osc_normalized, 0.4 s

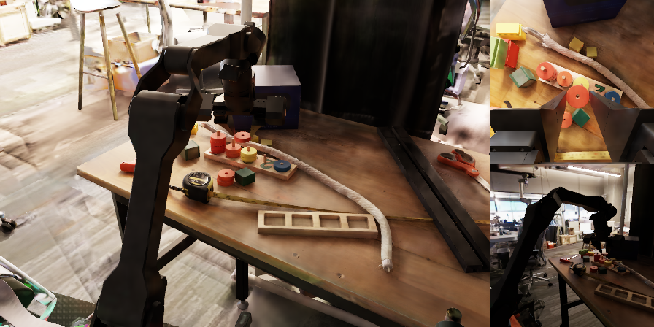R 490 79 89, 38 13 -91, 34 -94 0, 33. Camera -299 -334 519, 77 40 -50, 46 -89 0

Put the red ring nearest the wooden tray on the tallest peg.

[0.119, 0.406, 0.014, 0.009, -0.012, -0.028, 0.39]
